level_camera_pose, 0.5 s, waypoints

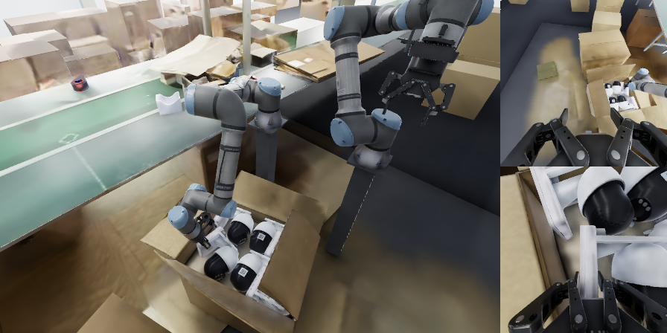R -208 1077 664, 23 95 19, 69 -2 -72, 43. L 381 339 558, -27 88 -38, -82 -1 57, 88. Camera 756, 0 66 75, 100 0 0
R448769416523595519569498428043 L595585390473588462418499557088

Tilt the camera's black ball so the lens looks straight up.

R448770416523596519569498427043
